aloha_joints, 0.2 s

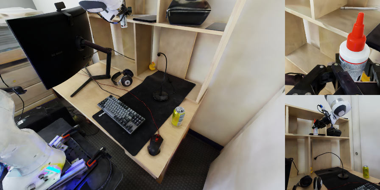R joints -17 4 29 -106 73 160 95, 746 150 529, 77 50 -39, 55 -84 2, 41. Camera 94 -467 628, 61 44 -65, 58 -81 -1
[-0.303, 0.078, 0.502, -1.846, 1.273, 2.800, 1.655, 0.47]

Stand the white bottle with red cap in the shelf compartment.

[-0.221, 0.173, 0.480, -1.698, 0.916, 2.920, 2.058, 0.01]
